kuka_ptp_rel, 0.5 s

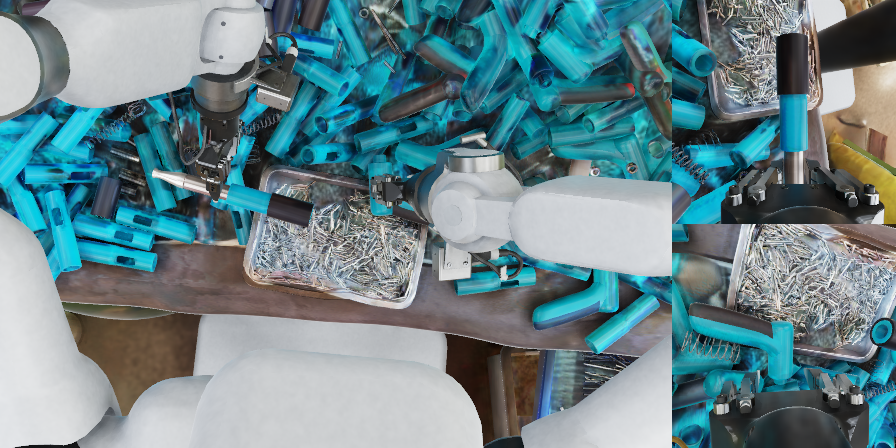R joints 57 48 -114 128 -33 2 -33, 368 -86 112, 28 27 -92, -21 95 21, 50. L joints 123 74 -60 -93 -64 23 64, 331 153 116, -47 8 -88, -87 16 47, 21. Camera 115 -30 1260, 16 1 -99, 9 -100 0

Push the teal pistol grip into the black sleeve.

R: PTP_REL {A1 -1.45, A2 -0.05, A3 1.05, A4 0.08, A5 0.37, A6 -1.76, A7 -1.51}
R: GRIP(50.1)
L: GRIP(0.0)
